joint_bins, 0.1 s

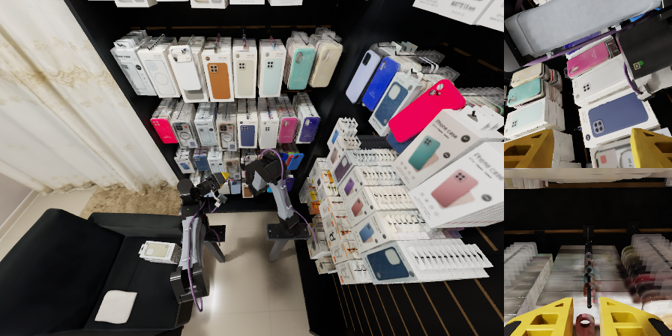R joints 35 124 38 85 35 0, 425 -28 400, 100 0 -2, 0 -100 1, 13. L joints 10 18 10 15 69 109, 179 84 548, 52 -86 4, 37 19 -91, 48. Camera -256 -7 1181, 61 -3 -80, -4 -100 2

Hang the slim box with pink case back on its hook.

127 129 129 129 127 128 0 128 128 128 128 128 128 131
